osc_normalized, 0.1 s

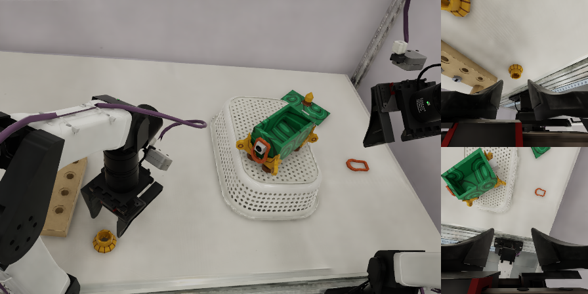R 219 -300 267, 56 11 -82, 18 -98 0, 90. L 179 209 62, 4 -3 -100, -67 -74 0, 61. Camera -249 190 731, 66 -24 -71, -15 -97 19

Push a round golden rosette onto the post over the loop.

[0.000, 0.000, 0.000, 0.000, 0.000, 0.000, -1.00, 0.004, -0.002, 0.001, 0.000, 0.000, 0.000, -0.35]
